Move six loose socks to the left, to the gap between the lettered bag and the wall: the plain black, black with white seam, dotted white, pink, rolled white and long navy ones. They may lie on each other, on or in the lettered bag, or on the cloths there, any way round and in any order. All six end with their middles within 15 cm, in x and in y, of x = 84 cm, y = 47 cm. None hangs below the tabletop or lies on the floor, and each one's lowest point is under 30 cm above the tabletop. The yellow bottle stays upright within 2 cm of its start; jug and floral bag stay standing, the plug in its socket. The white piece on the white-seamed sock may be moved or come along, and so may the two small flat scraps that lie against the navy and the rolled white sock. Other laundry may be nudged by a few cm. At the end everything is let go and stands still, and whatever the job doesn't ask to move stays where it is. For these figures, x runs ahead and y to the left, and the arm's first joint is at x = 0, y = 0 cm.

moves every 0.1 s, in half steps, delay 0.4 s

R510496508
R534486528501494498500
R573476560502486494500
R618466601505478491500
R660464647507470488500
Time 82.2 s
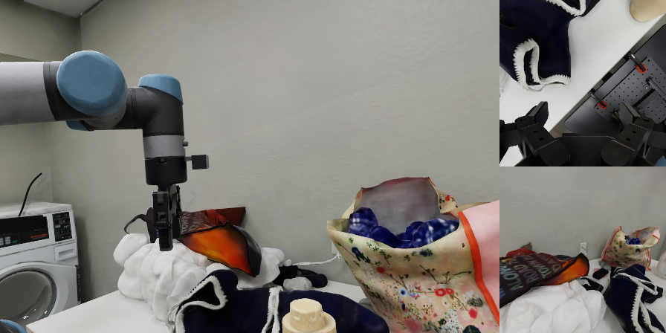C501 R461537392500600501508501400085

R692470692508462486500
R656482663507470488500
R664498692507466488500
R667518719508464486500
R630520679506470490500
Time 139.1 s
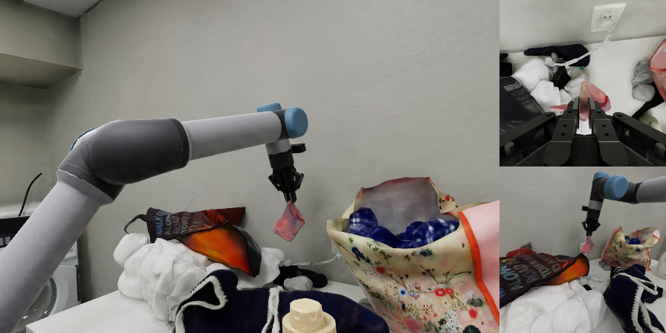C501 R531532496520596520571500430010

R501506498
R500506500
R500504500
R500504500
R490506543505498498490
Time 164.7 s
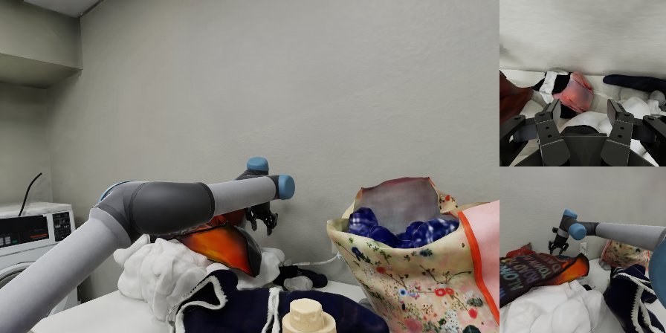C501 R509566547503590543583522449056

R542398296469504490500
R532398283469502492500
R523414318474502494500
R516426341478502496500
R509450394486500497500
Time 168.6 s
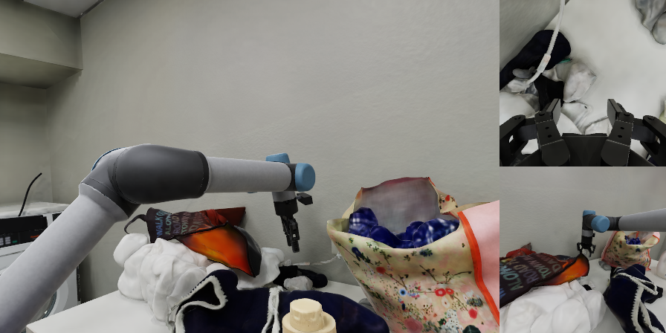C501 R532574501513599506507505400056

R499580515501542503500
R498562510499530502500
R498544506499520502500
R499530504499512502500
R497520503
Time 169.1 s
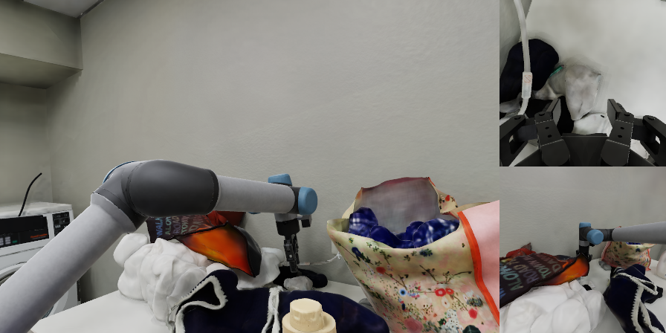C501 R533590504513599504472507404056

R497514501
R497512501
R497512501
R497510501
R497508501
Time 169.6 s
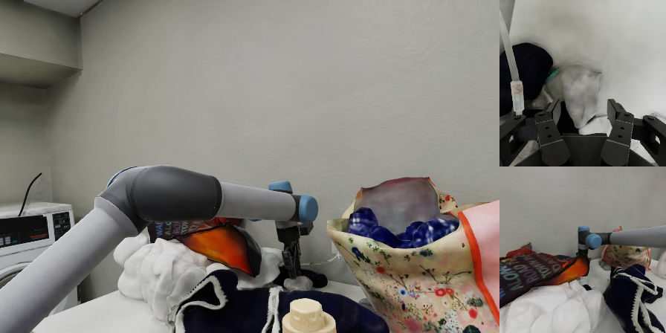C501 R533595505513599502462507408056

R497504501
hold
hold
hold
hold
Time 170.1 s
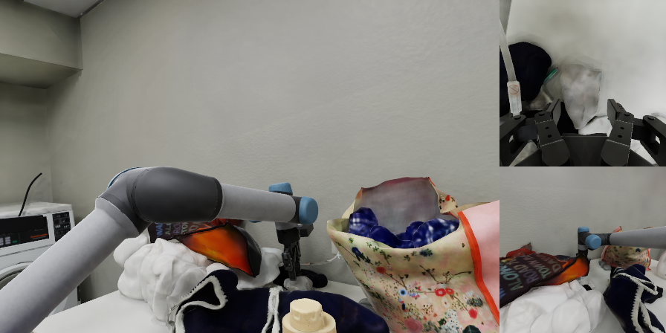C501 R532597505512599502461507408056

R502510501500500500511
R504522500500500500511
R506534500500500500511
R506544500500500500511
R506548500
R507552498
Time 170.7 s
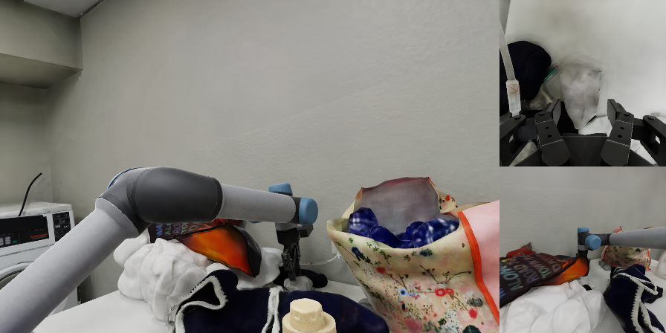C501 R532597505512599502461506408056

R507552498
R508552497
R506540496
R506528496500500500460
R504518495500500500460
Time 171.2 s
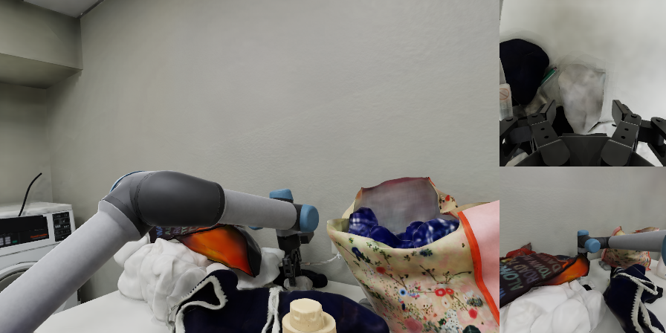C501 R533603506512599502461507408067

R504510495500500500460
R504508495
R504506495500500500460
R502506494500500500460
R501504496500500500460
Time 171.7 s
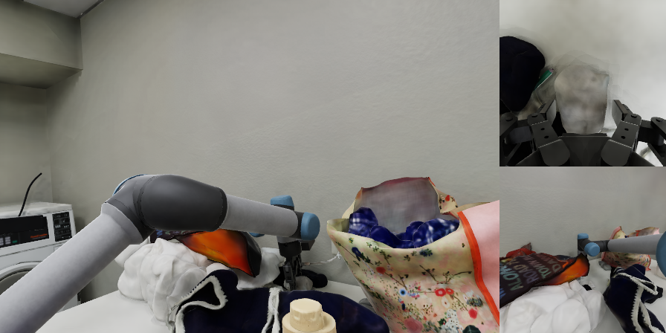C501 R533607506512599502461507408061

R501504496500500500460
hold
hold
hold
hold
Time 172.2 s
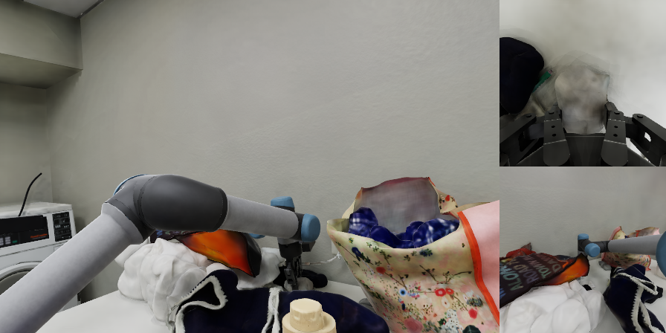C501 R534608506513599503462507408041

R501488492
R501478487
R500468483
R502458479
R502450479
R503444480
R503440480
R503440482
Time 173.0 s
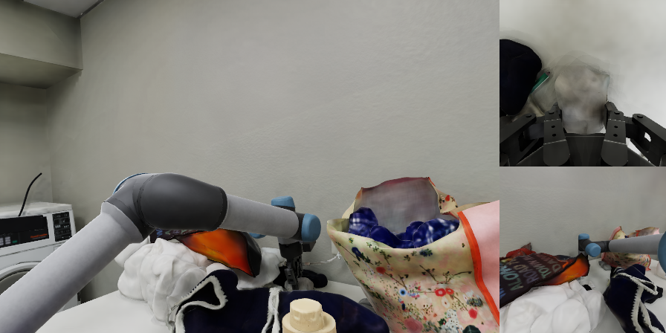C501 R534608504512599502462507408041

R502450488
R500460494
R501470498
R500476500
R499480502
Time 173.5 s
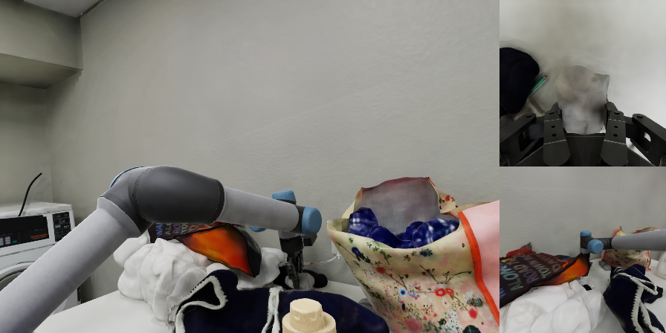C501 R534602501512599502461507408041

R499482502
R499486502
R499492502
hold
hold
